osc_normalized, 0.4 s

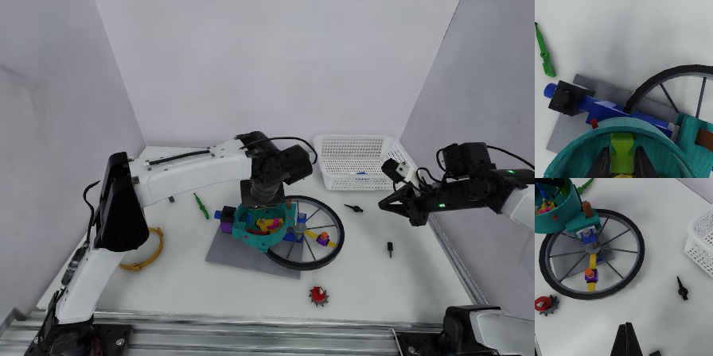R 256 -279 212, 42 62 -67, 83 -56 0, 0. L 296 27 170, 48 10 -87, 17 -98 -2, 15. Camera -174 11 666, 75 0 -66, 2 -100 2

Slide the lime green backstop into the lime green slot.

[0.000, 0.000, 0.000, 0.000, 0.000, 0.000, 1.00, 0.000, 0.003, -0.015, 0.000, 0.000, 0.000, 1.00]
